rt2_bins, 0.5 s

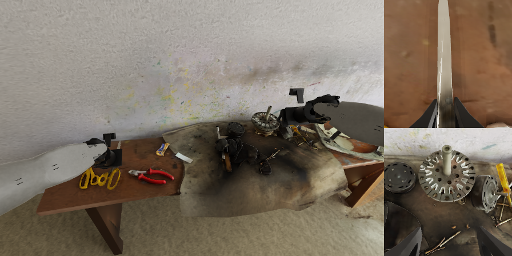R 750 -327 196, 66 8 -74, 11 -99 0, 59. L 654 386 40, 46 5 -88, 11 -99 0, 18. Base. Camera 154 61 693, 74 0 -67, 0 -100 0

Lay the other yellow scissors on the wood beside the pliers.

0 128 128 128 128 128 128 86 126 127 112 128 129 128 255 128 128 128
